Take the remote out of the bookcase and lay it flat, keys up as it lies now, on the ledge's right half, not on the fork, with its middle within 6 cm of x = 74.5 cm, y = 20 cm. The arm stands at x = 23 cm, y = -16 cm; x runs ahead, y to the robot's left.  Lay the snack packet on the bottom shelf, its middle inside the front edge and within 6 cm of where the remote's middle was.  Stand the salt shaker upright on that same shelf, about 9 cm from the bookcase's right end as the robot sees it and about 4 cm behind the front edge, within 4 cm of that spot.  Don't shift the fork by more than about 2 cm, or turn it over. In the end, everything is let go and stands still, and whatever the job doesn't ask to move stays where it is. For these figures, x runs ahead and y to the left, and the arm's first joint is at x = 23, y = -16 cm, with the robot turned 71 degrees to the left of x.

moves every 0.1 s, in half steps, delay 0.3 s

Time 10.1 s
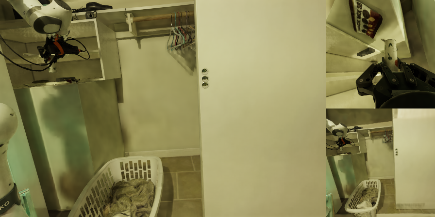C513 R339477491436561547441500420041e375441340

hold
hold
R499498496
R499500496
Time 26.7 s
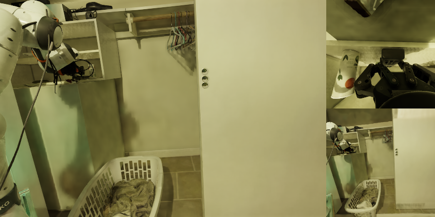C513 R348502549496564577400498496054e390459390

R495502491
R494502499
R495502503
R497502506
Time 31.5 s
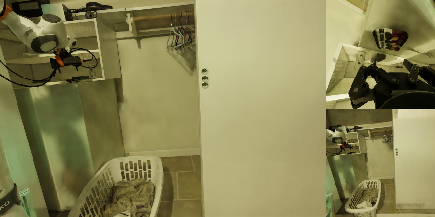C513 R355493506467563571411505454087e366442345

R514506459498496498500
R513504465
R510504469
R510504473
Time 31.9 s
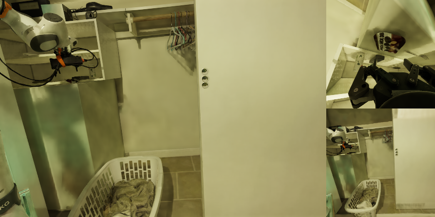C513 R356493503465563569413506451087e365442343

R510504475
R510504475
R509502479
R504502484
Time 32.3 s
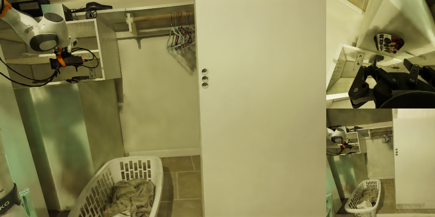C513 R356493502465563569414507449087e365442341

R501500490
hold
hold
R499502504
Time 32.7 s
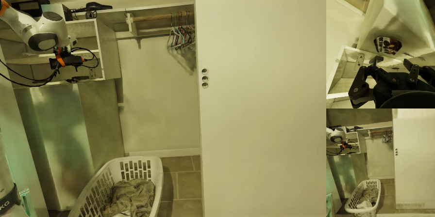C513 R357494499465564569414507450087e364443339

R499502506
R499500506
R499500506
R499500506
R499500506
R499500506
R499500506
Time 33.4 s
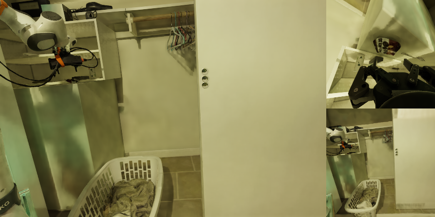C513 R357494498466564569414507450087e363443338

R499500506
R499498506
R499496504
R499496504
R499496504
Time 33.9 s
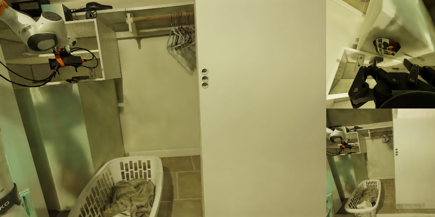C513 R357494498466564568413506450087e364443338

hold
hold
hold
hold
hold
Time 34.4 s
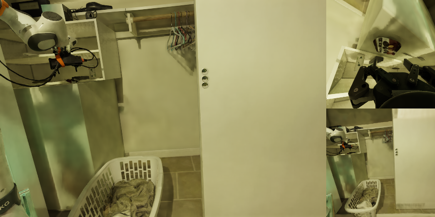C513 R357494499465564568414506450087e364443339

R501514506
R502526514
R505538521
R506544527
R505534523
R505530523502498498500
R505522523
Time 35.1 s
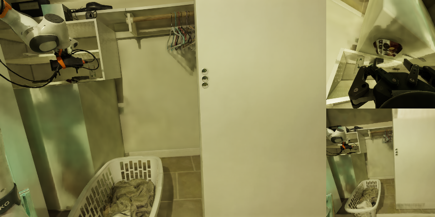C513 R357497500465565568413505450087e365442341

R507518523
R505516521504500501500
R502516516499500506500
R498516512497500510500
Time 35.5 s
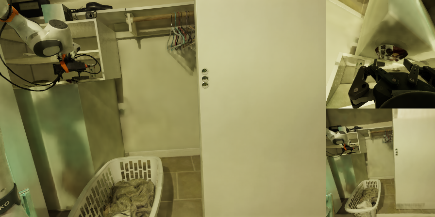C513 R358502502464565567414504450087e368442345

R497516510494500515500
R497516508494500517500
R497510504494500515500
R500502502497500510500
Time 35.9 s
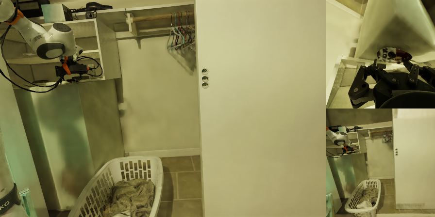C513 R359505504463565566414501450087e370442348

R498498500499498508500
R498494498
R498494498
R500494498
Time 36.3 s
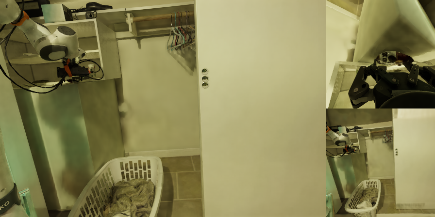C513 R358507505459565564414496450087e372442350

R500496498
hold
hold
hold
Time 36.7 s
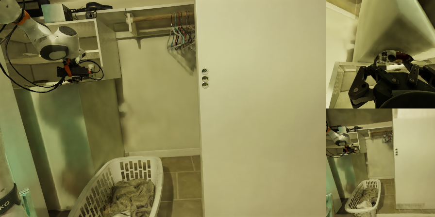C513 R358506505458564564414493450087e372442350

hold
hold
R500500498500500498460
R500500498500502498460
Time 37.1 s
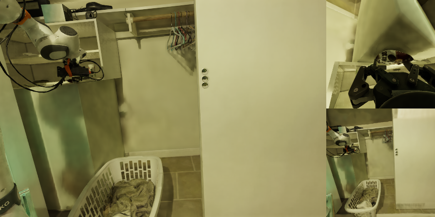C513 R358506505457564564414493449087e372442350

R500500498500502498460
R501502496498502498460
R501502496498502498460
R501502496498502498460
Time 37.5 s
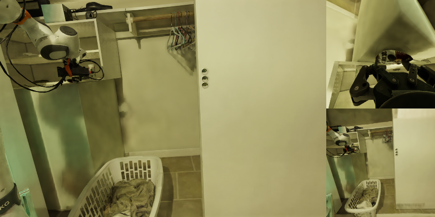C513 R358506505457564564414493449079e372442350

R501502496498502498460
R501502496
R501502496
R503502496
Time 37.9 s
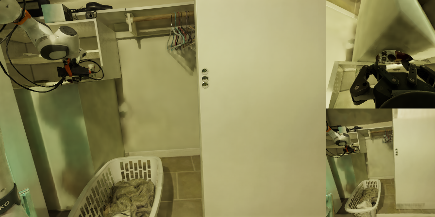C513 R358506505457564564414493449078e372442350

R502502498
R502484498
R504464499
R502434498
R502408500
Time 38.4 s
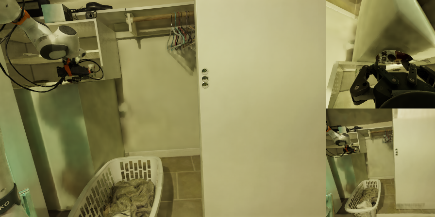C513 R358506505458565564414493449078e372442350

R502402502
R504408503
R506440503
R505466505
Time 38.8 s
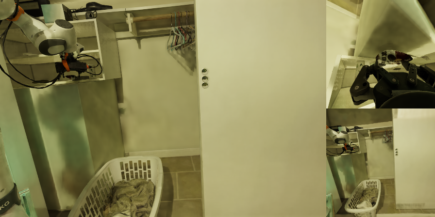C513 R358498505460565564413495451078e370442347

R505484505499496504490
R505492507499496504490
R505492507499496504490
R503492506499496504490
